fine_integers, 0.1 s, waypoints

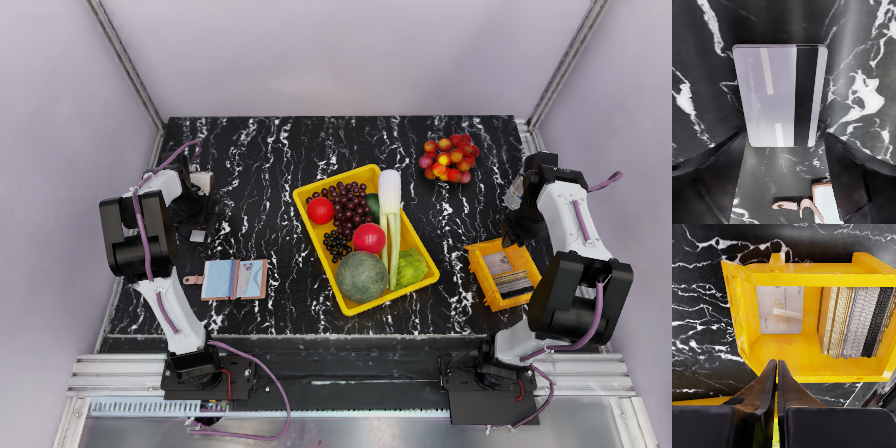R 265 -372 122, 6 -24 -97, -97 -25 0, 0. L 354 386 15, 17 -1 -99, -8 -100 -1, 65. Camera -172 14 963, 50 1 -86, 0 -100 -1
26500,-37158,12201,23491,-18287,2905,0,35432,38620,1502,-31262,1262,-2695,6463

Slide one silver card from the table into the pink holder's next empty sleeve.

26456,-37137,12146,23532,-18193,2941,0,35536,38612,1680,-31052,1285,-2663,6526
